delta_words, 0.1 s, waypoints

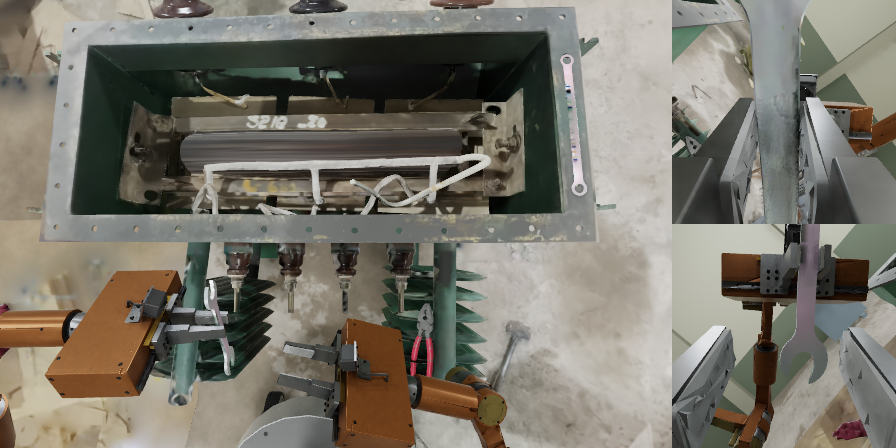R -80 471 -144, -94 -22 26, 0 77 64, 36. L -169 447 -91, 100 7 2, 6 -78 -63, 12. Camera 1404, -5 100 7, 100 5 0

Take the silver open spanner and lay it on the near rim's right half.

R left 20 up 6 away 6 tipaway 0 close 1 L right 10 up 10 away 2 tipaway 1 cw 1 tipright 4 close 12
